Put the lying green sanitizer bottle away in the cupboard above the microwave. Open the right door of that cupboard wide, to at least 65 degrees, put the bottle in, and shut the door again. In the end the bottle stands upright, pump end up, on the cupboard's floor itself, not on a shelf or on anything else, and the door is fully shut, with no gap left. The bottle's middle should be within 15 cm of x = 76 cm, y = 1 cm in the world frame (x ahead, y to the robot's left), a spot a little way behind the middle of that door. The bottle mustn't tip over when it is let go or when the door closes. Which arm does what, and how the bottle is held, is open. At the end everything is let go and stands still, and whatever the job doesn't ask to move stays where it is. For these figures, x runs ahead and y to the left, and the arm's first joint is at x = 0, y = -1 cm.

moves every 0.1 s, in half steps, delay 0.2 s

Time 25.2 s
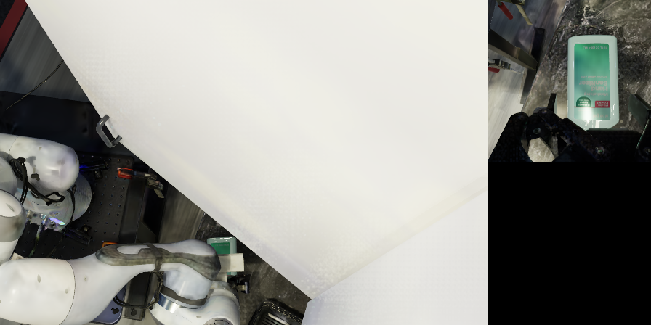C574 R482863289497591542600502504087e388735286

R510546519
R511542517
R511540515
R511538515
R511536515
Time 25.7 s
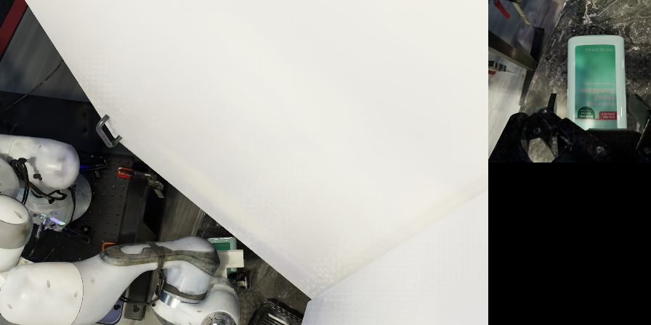C574 R482869292497591542600502504087e390738284

R511536515
R509532511
R509528511
R509526509
R509524509
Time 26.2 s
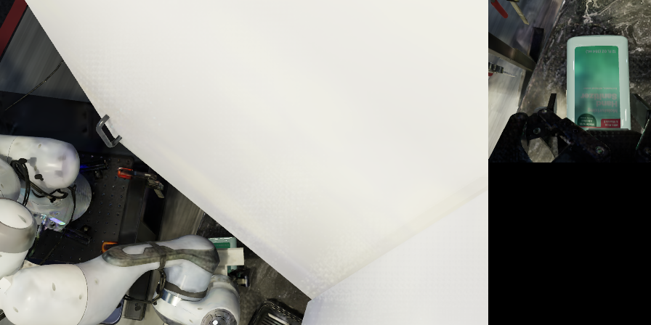C574 R482872294497591542600501504087e391739283

R509522507
R509522507502500498460
R509520507502500498460
R507518507502500498460
R504512504502500498460
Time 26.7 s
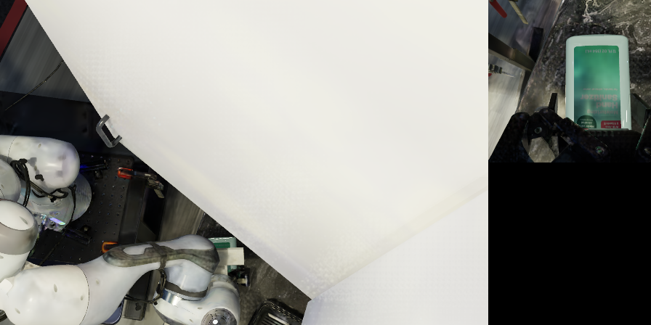C574 R483873294498591542600501504076e392740282

R504512504502500498460
R504512504502500498460
R504512504
R504512504
R504512504
R504512504
R504512504
R504512504
R504512504
R504512504
R504512504
R504512504
R504512504
R504512504
R485494509
R467474515
R450460520496500498490
R440448521492498497490
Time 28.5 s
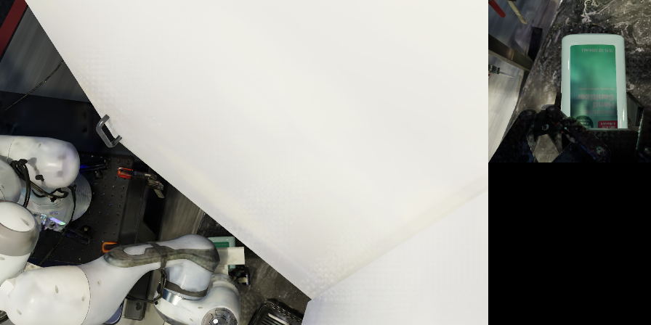C574 R482873295498591542600501504075e390739283

R438444515480498496490
R439446511470496495490
R443458509460494496490
R445472507452494498490
R445484505444494497490
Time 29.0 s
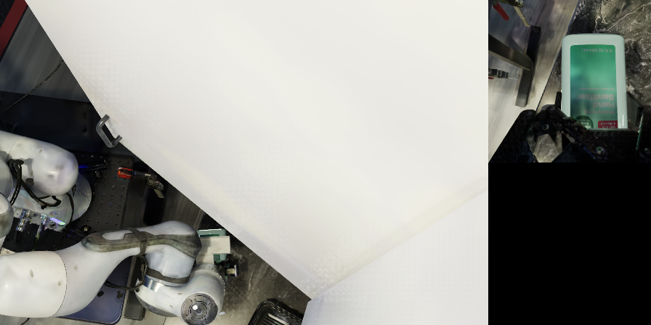C574 R476865298503594535600495505075e383731292

R446494501440496499490
R442504495438498500490
R439514489438498502490
R445514491440496501490
R452508498444496497490
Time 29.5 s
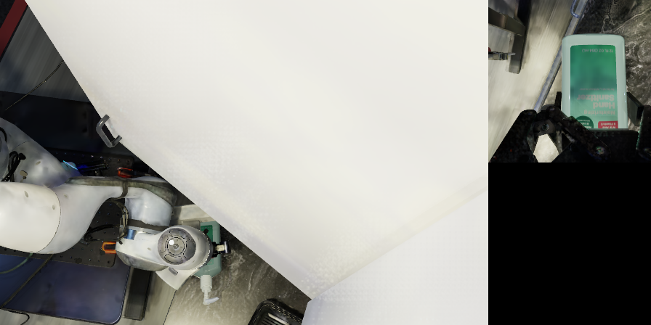C574 R472860301510600502599490511075e381718313

R463496507448494495490
R471486515450494494490
R476474524452492494490
R478462526450492496490
R479448532448490497490
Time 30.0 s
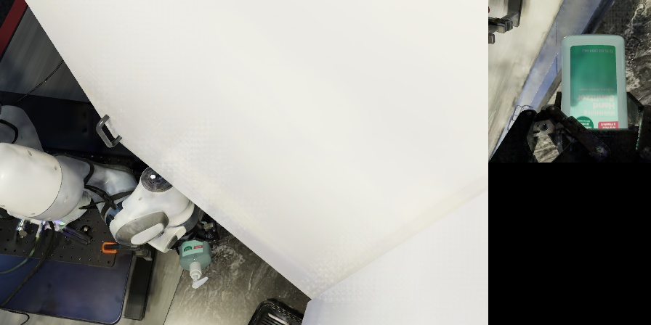C574 R467859304515594469598491520075e379715324

R479440536448490497490
R480432546448486499490
R481426555448484499490
R480420563448484501490
R478418568447484505490
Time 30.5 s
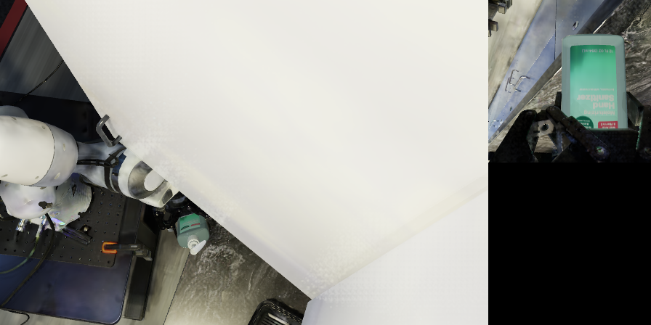C574 R467850314522579443595496531075e374715327

R479412578449484510490
R481408583449484512490
R488400589447484513490
R494394594446482515490
R495394598444482521490
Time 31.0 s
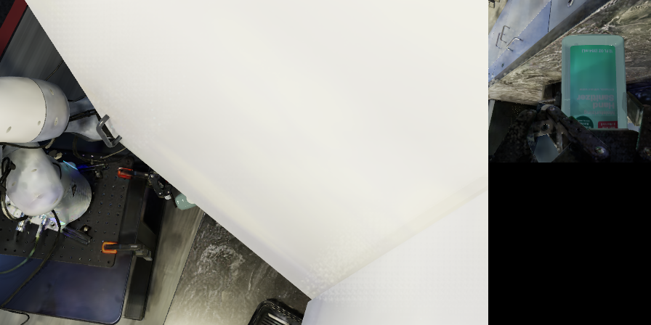C574 R467836330531561427591504542075e373714330

R497396602444484523490
R497398604442484525490
R496400608442486525490
R496402608440486525490
R496402610440488525490
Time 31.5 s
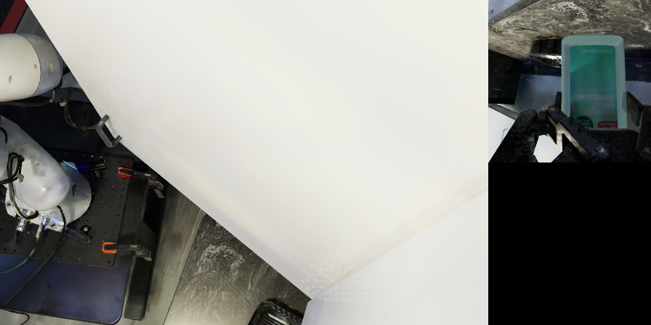C574 R469813353544537418582521553075e377713338

R493434576454496522490
R490464541468502519490
R489486509476508516490
R487494491480510516490
R485494489483508515490
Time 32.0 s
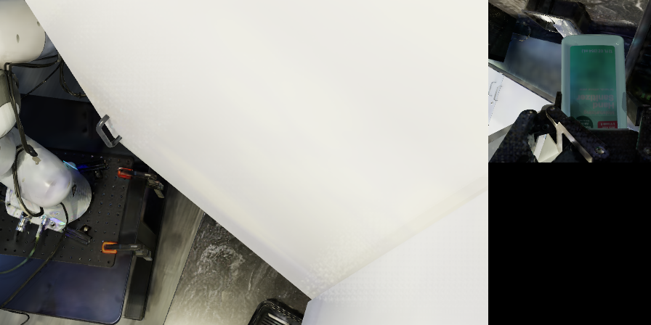C574 R470801368550523417576534555075e382714347

R485494489485508515490
R487496493489508513490
R490498497493506509490
R494500499495504506490
hold
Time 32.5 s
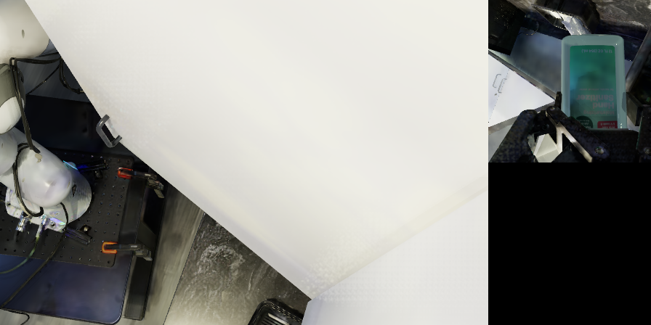C574 R469801367546520414576542550075e383714349

hold
hold
hold
hold
hold
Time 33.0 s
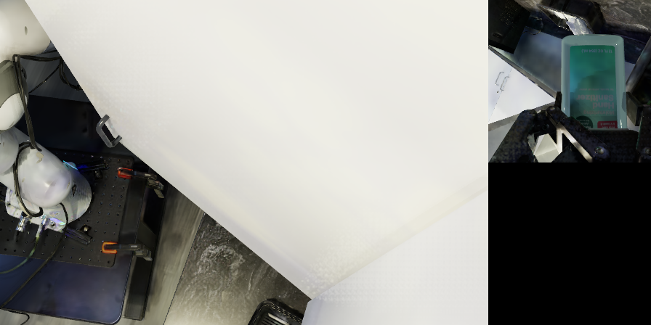C574 R469801367545519413576544549075e384714351

hold
R500500498502500500490e495498491
R500502496506502503490e493498489
R501504492511504509490e489498485
R501508490517508516490e484496478
R503510490526510520490e477496470
R507510493534512525490e469496465
R510506495542512528490e461496462
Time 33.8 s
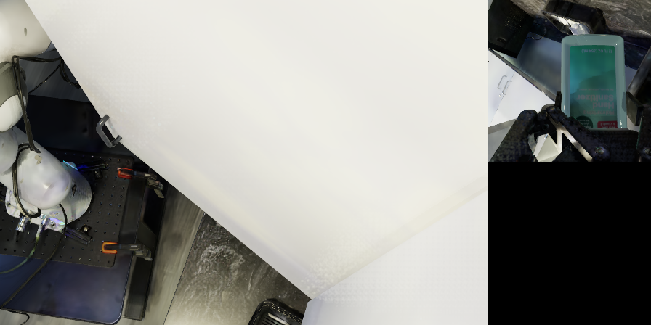C574 R468801366540524412576545547075e383714350

R516500499546510528490e451496462
R522492506552508527490e443498465
R529482513556504523490e436500470
R538468519561500517490e428502479
R548452524561498511490e423504489
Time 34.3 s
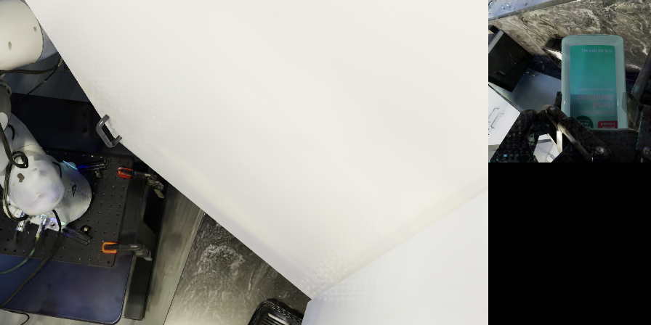C574 R470802365523554419572546552075e377714346

R560434525560494503490e417508503
R574414527559490493490e416512519
R586396526556486485490e417516535
R595378520550482474490e419520549
R601362513541480468490e426524566
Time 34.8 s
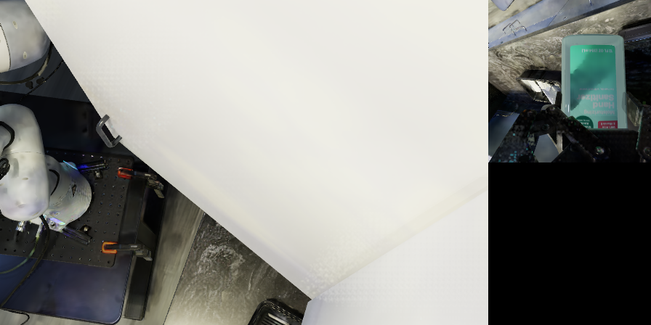C574 R479793369519580443569530565075e367714346

R606348503532478459490e437528581
R609338496522478454490e449532596
R612330488514478451490e465536605
R610328480505480448490e482540615
R607328471495482447490e498544618
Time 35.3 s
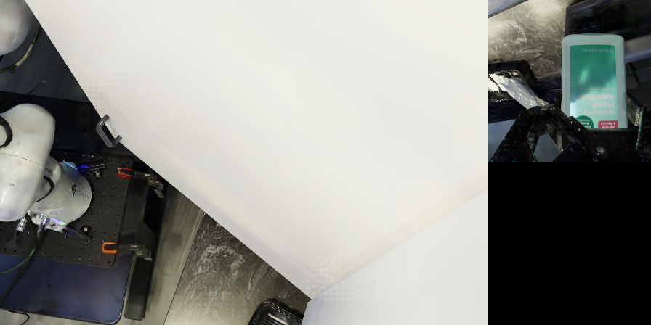C574 R498769372540586469562499578075e357718358

R604334463487486447490e513546620
R598342457479488448490e528550617
R595352452472492451490e542552614
R589364448470494455490e553552607
R583376445468496457490e562552598
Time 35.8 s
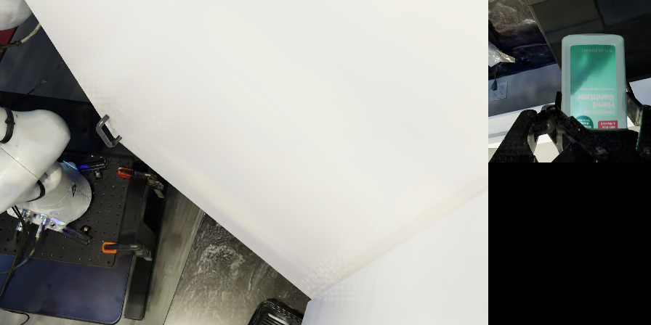C574 R519739369568568473548485586075e359726379

R577386443465498461490e567552586
R569398442465502465490e569550576
R559408443467504469490e569546564
R551416446470504471490e563542554
R542422452474504474490e554538543
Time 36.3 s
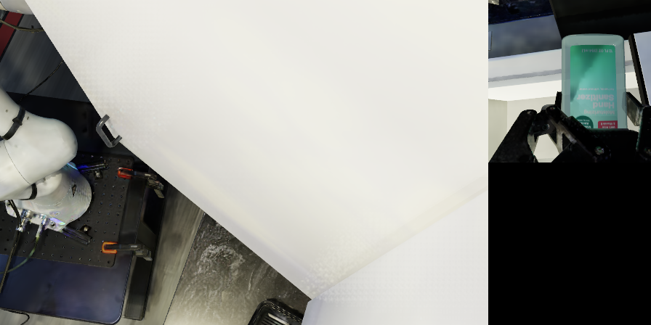C574 R533726361579550466543494590075e370733393

R532430459480504476490e545530534
R521436468486504479490e532524525
R510442477490504481490e519516516
R504444482493502483490
R499444486495502484490
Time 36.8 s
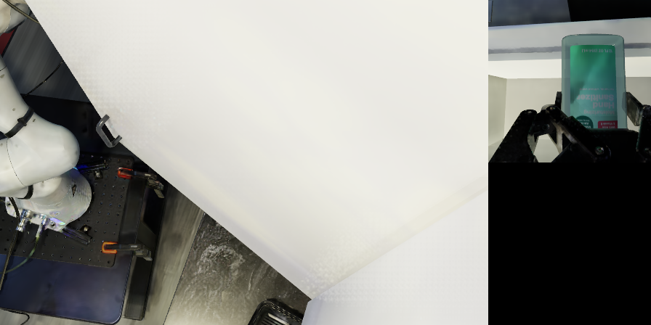C574 R539723356582542461543501590075e377737398

R499446484495502484490
R499446484495502484490
R497456484497502488490
R495468486499502492490
R497482492
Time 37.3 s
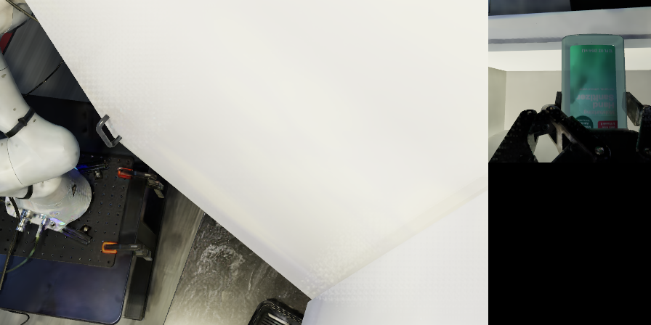C574 R540718355584537460543501590075e378738399

R498494498
hold
hold
hold
R500504500
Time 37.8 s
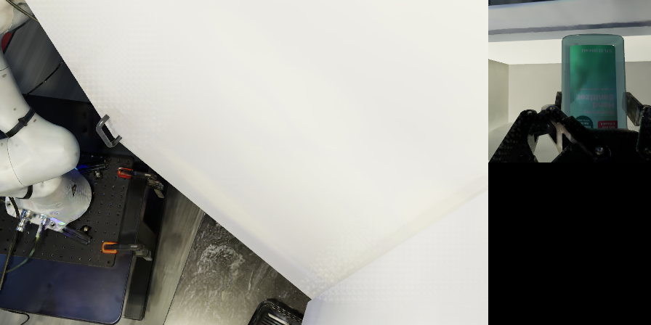C574 R539716355584535459544500590075e379738399

R500504498
R500504498
R500504500
R500504500
R500504500
R500504500
R500504500
R500504500
R500504500
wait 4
R527502488
R554504475
R577502465
R596494458
R602486457
